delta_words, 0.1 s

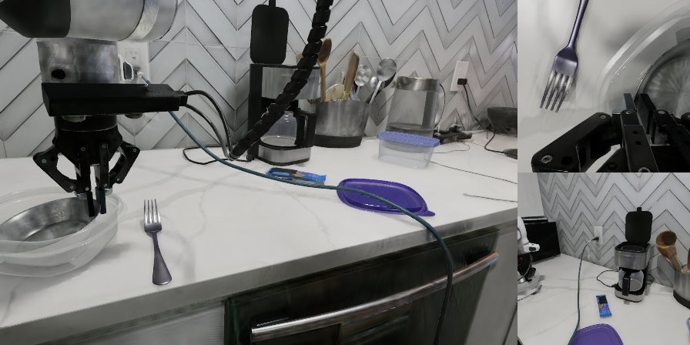R -224 205 438, -1 100 0, -76 -1 -65, 11. Camera 254, 2 31 95, 100 -5 0

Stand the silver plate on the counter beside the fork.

R left 1 up 65 away 1 tipnear 6 tipleft 7 close 11
